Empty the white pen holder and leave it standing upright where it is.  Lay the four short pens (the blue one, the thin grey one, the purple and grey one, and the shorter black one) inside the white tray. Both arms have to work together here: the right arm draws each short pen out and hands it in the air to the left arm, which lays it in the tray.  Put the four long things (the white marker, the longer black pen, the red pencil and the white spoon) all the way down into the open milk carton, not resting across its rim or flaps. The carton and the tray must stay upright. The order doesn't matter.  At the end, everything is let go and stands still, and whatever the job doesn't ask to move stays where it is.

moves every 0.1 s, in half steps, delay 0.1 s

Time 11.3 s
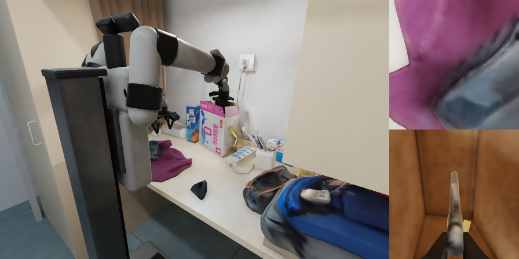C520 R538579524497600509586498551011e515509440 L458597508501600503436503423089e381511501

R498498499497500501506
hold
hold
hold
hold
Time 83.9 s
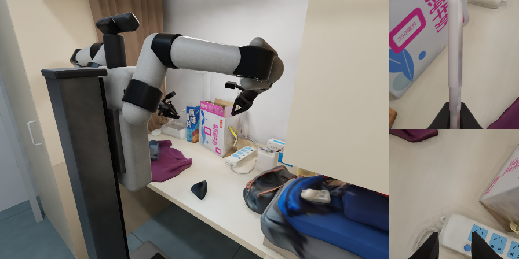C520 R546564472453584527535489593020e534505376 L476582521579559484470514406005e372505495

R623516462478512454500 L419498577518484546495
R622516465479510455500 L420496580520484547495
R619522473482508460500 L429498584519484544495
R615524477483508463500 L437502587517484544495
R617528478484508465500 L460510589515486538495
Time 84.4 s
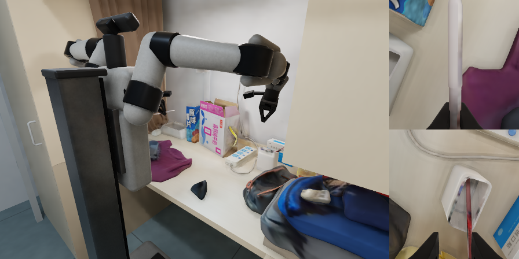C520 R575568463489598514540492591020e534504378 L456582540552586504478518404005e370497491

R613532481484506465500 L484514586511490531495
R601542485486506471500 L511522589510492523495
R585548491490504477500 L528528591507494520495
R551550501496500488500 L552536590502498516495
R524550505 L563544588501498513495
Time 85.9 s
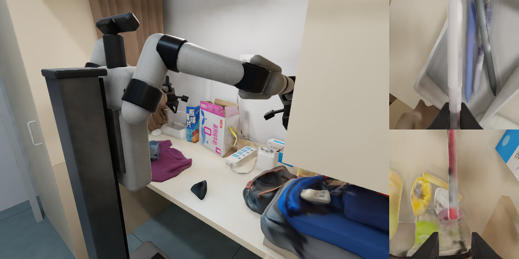C520 R607583457520598499544492589020e538514391 L466593587516596523484526405005e406518510

hold
hold
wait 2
R495512502494502498500 L501526503496502509506
R491522505491502496500 L501550503495506517500
R492536503492500499500 L512578496494508521500
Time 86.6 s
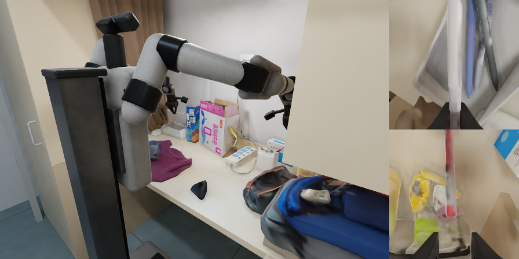C520 R608583457521598499544491589020e538515391 L465594588513596523483525405005e408519510

R492544503494500500500 L522590494491510522500
R498540499 L520584493491508507500
R505534493 L520574489492506493500
R505522493 L510562496494502483500
R501516498 L497558501496498479500
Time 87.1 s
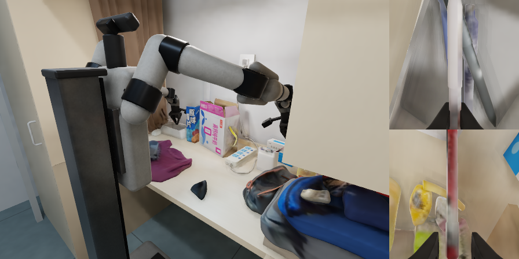C520 R607592458522597495544495590020e538519394 L469614588505599516473517405005e423530509

R502506501 L498548499496498479500
L499540497494498483500
R501500498500500500495 L500526500496498488500
R501500498500500500495 L503516499499498491500
R501500498500500500491 L510508497500500496514
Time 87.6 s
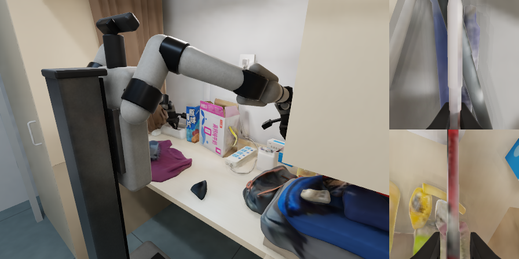C520 R607594458522597495544495590017e538519395 L467624589520597513477517404005e422537509

R501500498500500500493 L506502500499500497509
R501500498500500500495 L506498500501500498505
R501500498500500500495 L505498498
R500500500500500500495 L504498500
R500500500500500500495 L504496502
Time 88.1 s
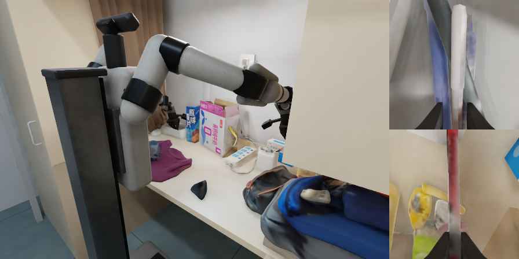C520 R607594458522597495544495590007e538519395 L468626588522597512477517404015e422538508

R500500500500500500506
hold
hold
hold
hold
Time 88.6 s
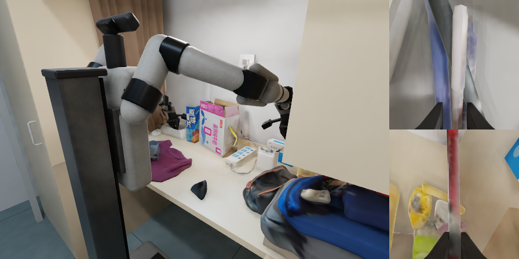C520 R607594458522597495544495590007e538519395 L468626588522597512477517404015e422537508

hold
R505490498500500500490 L498468495504496502500
R512482498 L495436491505494504500
R523458490 L485392494511492505500
R531436487 L474364500516488502500
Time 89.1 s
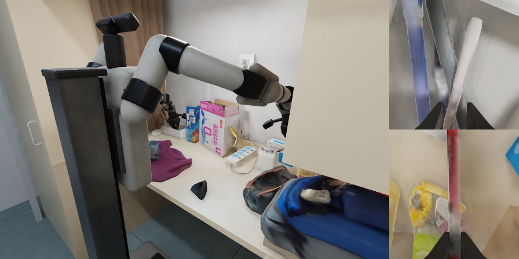C520 R608593457521598495544495590007e538519395 L468620584519597513479517404015e416531509

R526406489498502495494 L456382469507492499500
R515392491497502492494 L441408448500496496500
R498386495496502490494 L427428429495500491508
R488384497494504487494 L420440420494502489508
R463406507496498488494 L432442418491502485509
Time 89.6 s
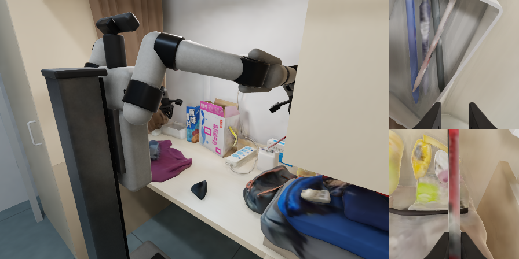C520 R613570455528596493545494589007e537510392 L458596569523596514482518403020e392510505

R445428514497492490494 L448440421490504483505
R414464519499484491494 L474444420486506477505
R395488524501480492494 L491456416480508475500
R384502531503476493494 L511468418477510471500
R383500533504476491494 L530472415474512468500
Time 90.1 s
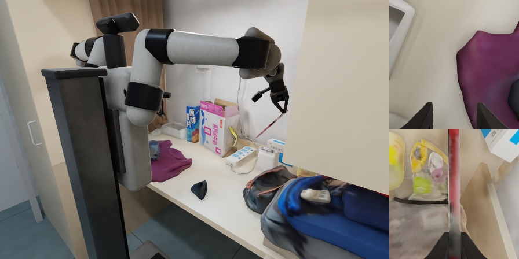C520 R593559461537593497532490594007e533499382 L450585547541591498480507402028e374498494

R384494535504476491494 L552478415469514464500
R385492538505474489494 L564486412465514460500
R385496538505474489494 L568492411465516460500
R382500536504474491494 L574492409465516460500
R383500539504474491494 L576492408463516459500
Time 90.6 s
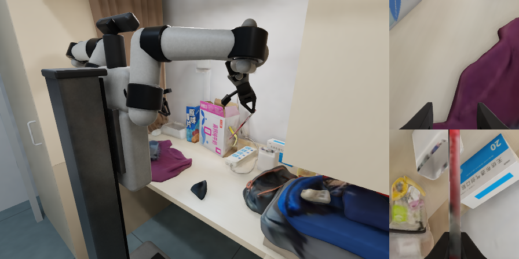C520 R562560470543590508509486599007e530496378 L465580526567567470468490406028e372500493

R382498541505474489494 L577492406463518459500
R374500544506472490494 L576490408463518459500
R373500541504474491494 L577488410463518457500
R376502540502474490494e497490555 L568490422468516461500
R377502538502474490494e493484566 L560492438474512468500
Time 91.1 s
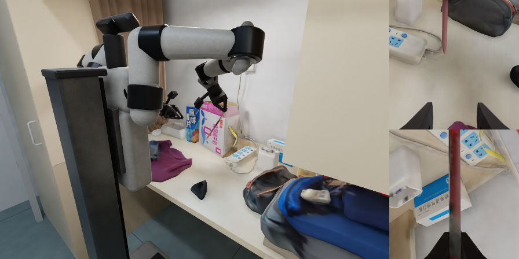C520 R533562480548585522485483597007e530495384 L484577502578526443448476418028e377513500

R387496539504474491494 L540494460483508478500
R400494535503478493494 L527492476489504485500
R432500518500486496494 L512496496495502491500
R454504507499490497494 L504498506
R480500501e490484515 L501496507
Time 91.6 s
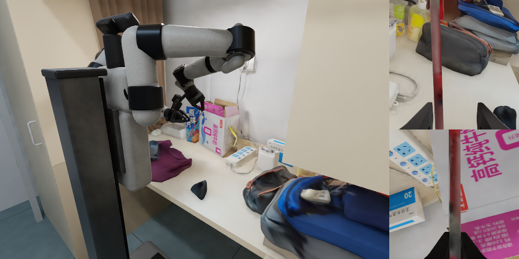C520 R510562488547582533467481592007e529494397 L492576493577507437441473424028e382523503

R493500497e490482509 L502496505
R496494500 L502496505
L502496505
L500498504
hold
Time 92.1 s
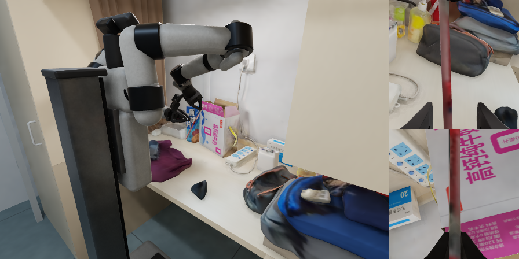C520 R508562488547581534465482592007e528492398 L492576493577507437440474424028e382523503

hold
hold
L513502494503498499500
L527502487
L540504475
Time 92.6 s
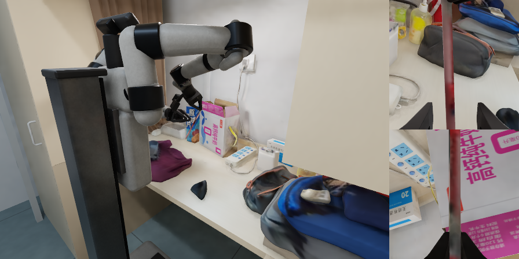C520 R508562488547581534465482592007e528492398 L493576493578506438441474424028e383524504

L545504469
L537506472
L527504476
L515504484
L510504487
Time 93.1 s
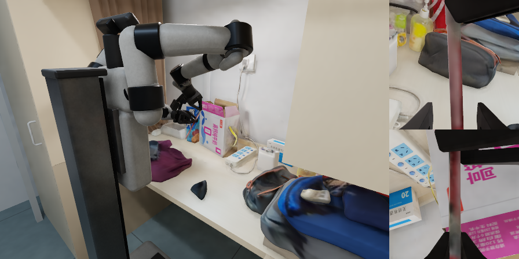C520 R508562488547581534465482592007e528492398 L502576488578505438441475423028e387528505

L506506491503500503471
L502504494504500502471
L500504496502502501486
L499504497502500501495
L499502493502502501495
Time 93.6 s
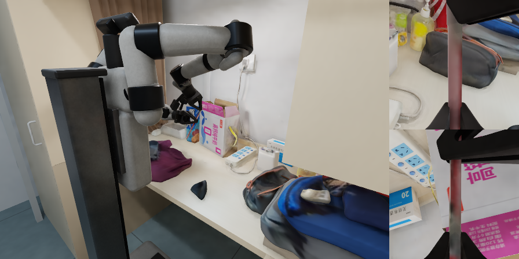C520 R508562488547581534466482592007e527492398 L503576487578506438441475423006e388529505

L498502495501502503495
hold
L499502497
L499502497
hold
R499500502500500500516
R500500500500500500516
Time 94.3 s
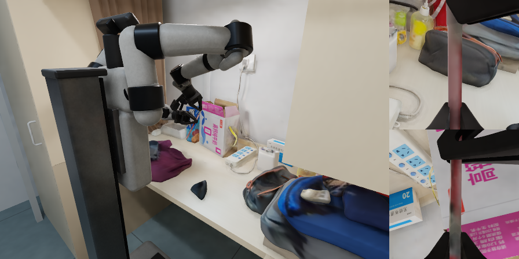C520 R508562488547581534466482592008e527492398 L503577487578507438441475423006e388529505

R500500500500500500513
hold
hold
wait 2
R500500500497500507500
R500500500494498515500
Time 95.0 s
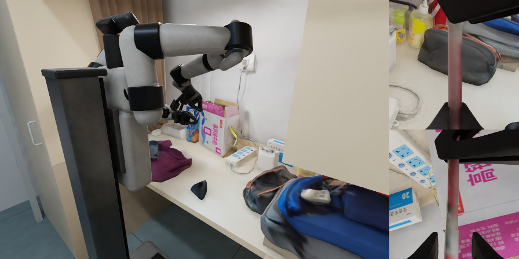C520 R507562488547582533465482592021e528492398 L503577487578507437441475424006e388529505

R503502499489496532500
R503508497482492549500
R512506498479492558500e517520468
R509510495476490566500e517526485
R505506498476490566500
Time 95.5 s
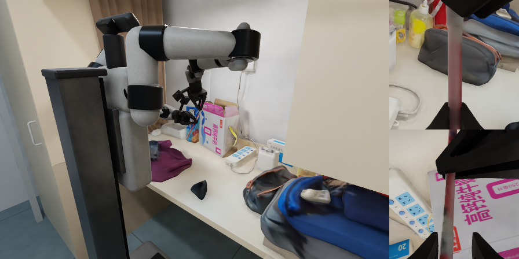C520 R506561488511597522464483592021e531496393 L503577487578507437441475423006e388529505

R501506498476490566500
R502508494477492557500
R493508495479490552500
R494506498486492535500
R496504500491496522500
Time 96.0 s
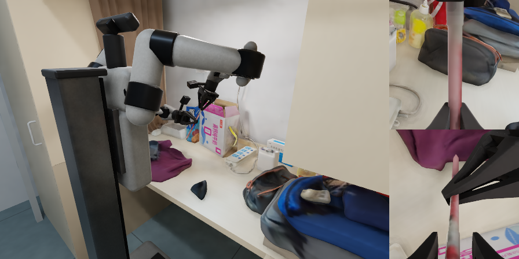C520 R508562488461592503466482592021e535507396 L503577487578507438441475423006e388529505

R494500500495498511495
R495498502498498504495e497494507
R500500500500498500491e497492503
R497500501500500500492
R497498503500500500494
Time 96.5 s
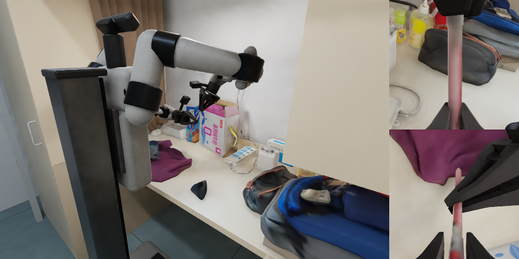C520 R507563487454589499465483592014e536509398 L503577487578507438441475423006e388529505

R499498502502500501495
R497498501500500500495
R497498501500500500495
R499498502500500500506
hold
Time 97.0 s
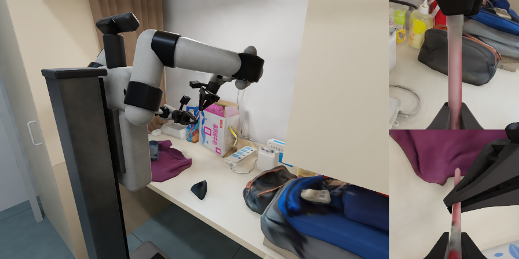C520 R507563487455589499465483592007e536509398 L503577487578507438441475423006e388529505

hold
hold
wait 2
L500502500500500500522
L500502500500500500522
L500500500500500500516
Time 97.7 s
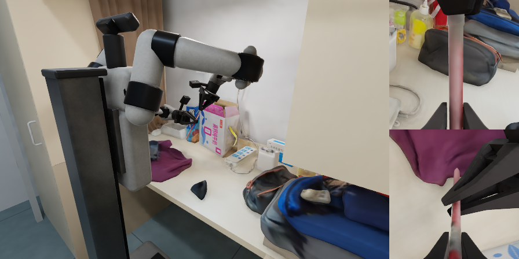C520 R507562488454589499465483592007e536509399 L503577487578507438441475423017e388529505

R503504497
R503502497
R504502500
R503502499
R505496498 L486500507
R509486499 L474500515
R516466498 L450496527
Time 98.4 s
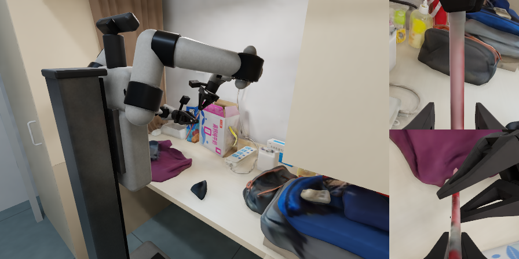C520 R506562488454589499465483592007e535508398 L502577487578508437441475423026e387528505

R527446498501502498500 L434492536
R529432497507514494500e486444471 L442494531
R526430493510524491500e480430453 L459498520
R524426495518540488500 L483496504
R515424491523548486500 L496496498
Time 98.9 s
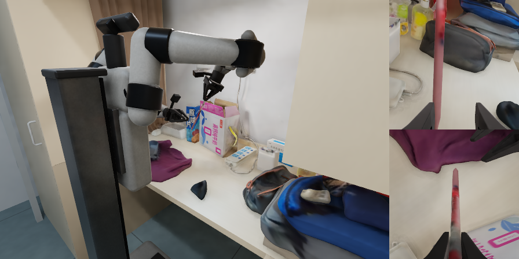C520 R512548488458590510477479595007e533498392 L490576494578508438441476423026e381522503

R514426486523550486500 L501496498
R518424488521550485500 L501496498
R517426490521550485500 L499496497
R512426492521550485500 L501496498
R524434505517552490500
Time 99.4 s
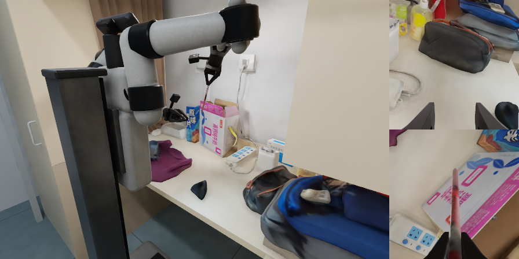C520 R516530486482589541517461591007e524484376 L489576494578508438441475423026e380522503

R531442519513550494500
R544460546507550503500
R549472570502548512500
R553480577500544515500
R544488574498538514500
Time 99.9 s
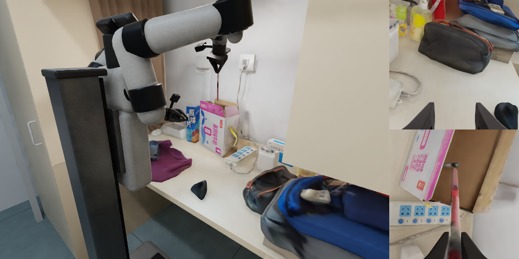C520 R528518494504586550556457570007e521479381 L489576494578507438441475423026e380522503

R528496554497524512500
R514498536499514508500
R504500517500506504500
R500500506
hold
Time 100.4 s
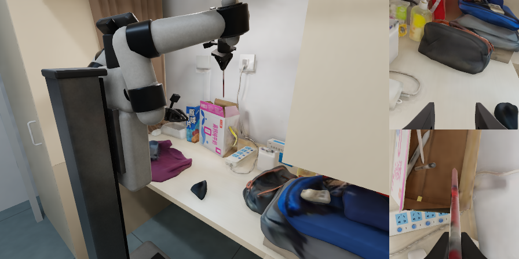C520 R534517504507587549570461560007e523480395 L489576494578507438441475423026e380522503

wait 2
R502530505490504503500
R507558509481508503500
R509598515472512506500
R512620518465514507500
R510624523465512507500
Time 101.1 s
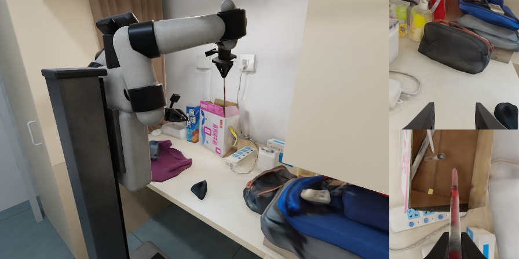C520 R537529506507593537576471558007e523483404 L489576494578507438441475423026e380522503

R502620531469510507500
R500616537474508505500
R499618540476508505500
R497612535478506506500
R494606530479506504500
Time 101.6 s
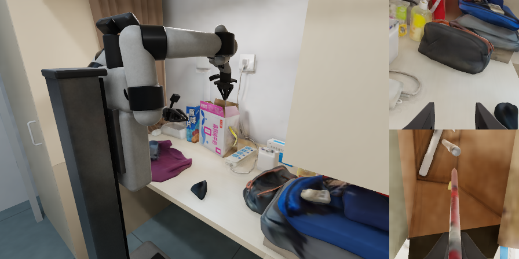C520 R540558515505599514583488554007e520494426 L489576494578507438441475423026e380522503

R496588520483504504500
R493576512488502504500
R497560507490500503500
R498550504490500503500
R497532503493500501500
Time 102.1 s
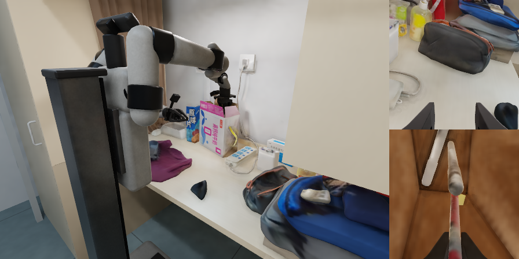C520 R541576519504600503585495552007e514504438 L489576494578507438441475423026e380522503

R497520501
R497510501497500501514
R501504498497500501510
R499500497499500502506
hold
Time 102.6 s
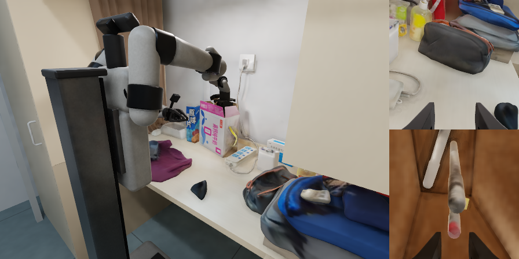C520 R541581519503600500586497551017e512507441 L489576494578507438441475423026e380522503

hold
hold
hold
hold
hold
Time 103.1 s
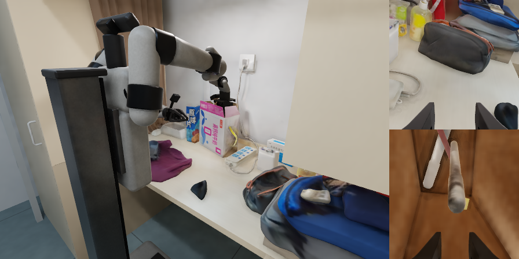C520 R541581519503600500586497551017e512507441 L489576494578507438441475423026e380522503

hold
hold
hold
R500466500502494496500
R501432498500490494500
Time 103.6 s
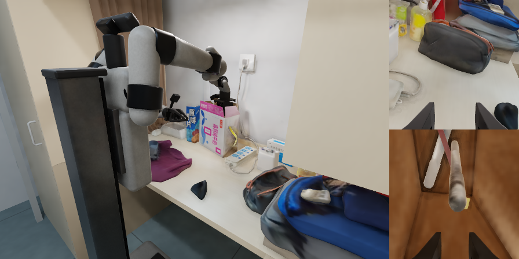C520 R541581519503600500586498551017e512506441 L489576494578507438441475423026e380522503

R504388500502484490500
R506364500505482489500
R510370491505478489500
R518388482503474488500
R533434462501464487500
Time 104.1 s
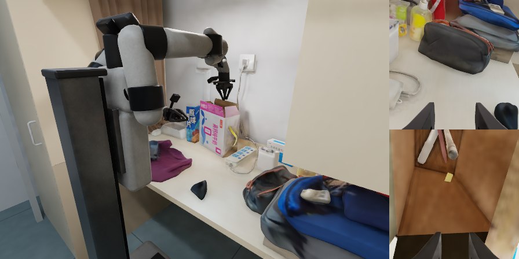C520 R541554518510599503575491565017e513493433 L489576494578507438441475423026e380522503

R546472445499456487500
R561506430496452488500
R571514427496450488500
R570518429497448486500
R565518429499448487500
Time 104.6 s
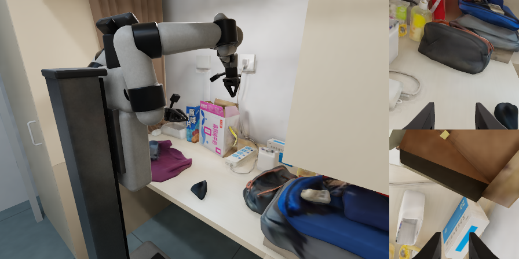C520 R549550506515599505543489590017e520486416 L489576494578507438441475423026e380522503

R560530432498446488506
R559542433497446490506
R554560436495446491500
R552568441495446491500
R549580444497446492500
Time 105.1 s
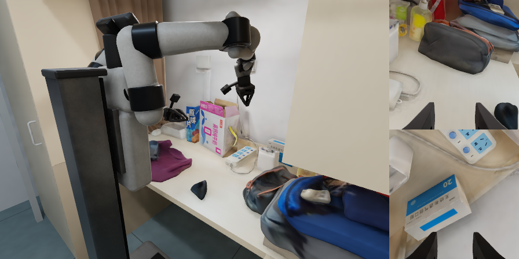C520 R564559489522597513485490598022e526489399 L489576494578507438441475423026e380522503

R549586444497448492500
R546592445494448493500
R543592448493446495500
R537588457495450496500
R532586463495456496500
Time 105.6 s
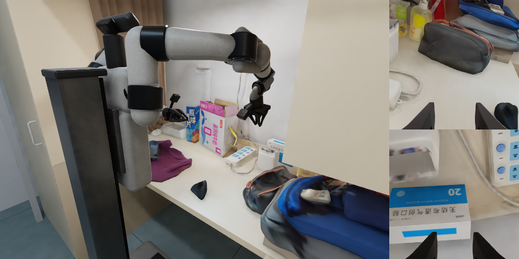C520 R575578476522596518442498582022e531497398 L489576494578507438441475423026e380522503

R518576482496474498500
R509568499499490502500
R498542516503494503500
R498526514
R501512507
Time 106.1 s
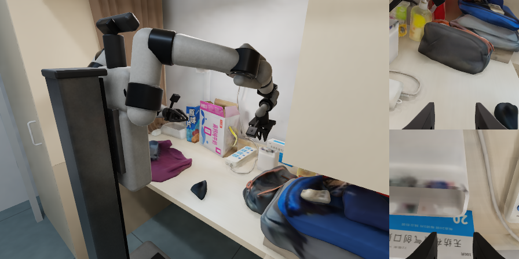C520 R581595472521596520427502568022e534507400 L489576494578507438441475423026e380522503

R501502507
R498500506
R498500506
R498500506
R498502504
hold
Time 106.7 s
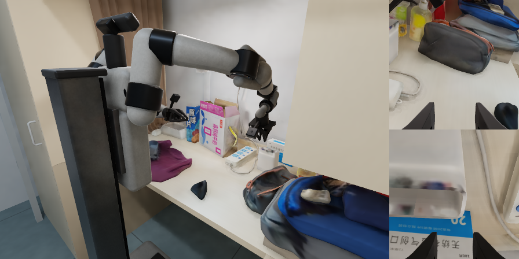C520 R581596472520596520427501568022e534508401 L489576494578507438441475423026e380522503

hold
hold
R500516504499502502500
R498530510499506502500
R497546514
R499552513
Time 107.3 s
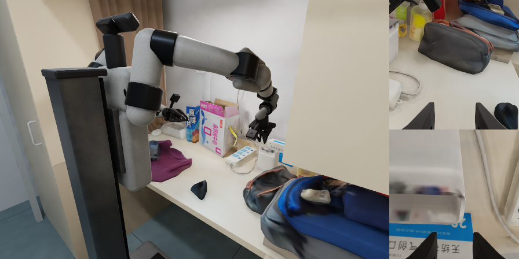C520 R581599474520596521428500569022e534510403 L489576494578507438441475423026e380522503

R503546510
R503538510
R503522510
R501514507
R500506504502502501478
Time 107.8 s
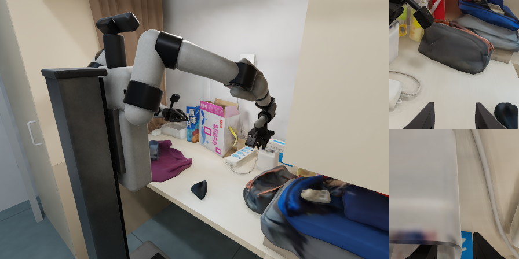C520 R582609476520596520428501570022e534516408 L489576494578507438441475423026e380522503

R499500502500502500478
R500500500500502500491
hold
hold
hold
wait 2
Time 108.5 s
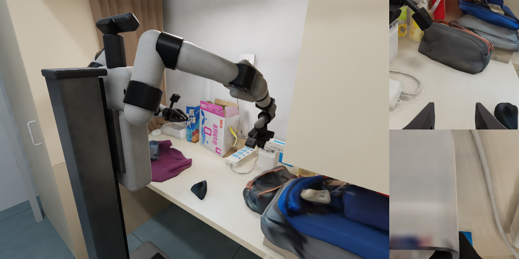C520 R583609476521596520429501570003e534517408 L489576494578507438441475423026e380522503

hold
hold
R494498504500492500498
R489496506500484500498
R485498509500476500498
R481498516500474500498
